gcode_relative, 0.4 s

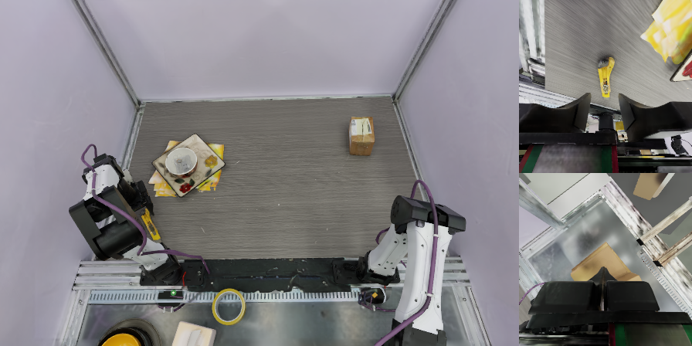R -293 -329 169, -48 -63 -61, -79 61 -2, 0. L 181 422 59, 2 1 -100, 53 -85 0, 58. Camera -178 -1 944, 50 3 -86, -1 -100 -3

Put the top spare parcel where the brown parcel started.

T1 G91 G1 X0.5 Y-0.4 Z1.2 A-0.1 B-0.2 C0.0 S0.0
T2 G91 G1 X0.0 Y0.0 Z0.0 A0.0 B0.0 C0.0 S57.9
